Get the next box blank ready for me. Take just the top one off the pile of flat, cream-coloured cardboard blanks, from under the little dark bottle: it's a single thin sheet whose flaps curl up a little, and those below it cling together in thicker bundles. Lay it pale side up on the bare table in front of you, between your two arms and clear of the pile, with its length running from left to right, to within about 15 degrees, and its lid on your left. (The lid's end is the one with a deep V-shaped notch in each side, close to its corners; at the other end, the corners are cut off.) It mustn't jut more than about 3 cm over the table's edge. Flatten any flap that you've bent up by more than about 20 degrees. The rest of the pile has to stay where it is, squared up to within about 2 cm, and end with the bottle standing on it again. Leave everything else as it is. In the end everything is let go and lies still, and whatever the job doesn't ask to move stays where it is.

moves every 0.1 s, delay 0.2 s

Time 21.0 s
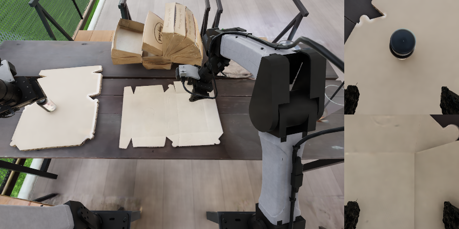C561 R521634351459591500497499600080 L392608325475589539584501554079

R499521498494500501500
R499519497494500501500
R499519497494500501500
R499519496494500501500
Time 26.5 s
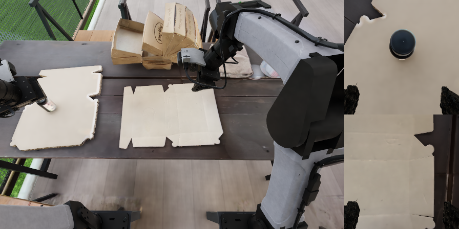C561 R521613348458590508498490599080 L392608325475589539584501554079

done
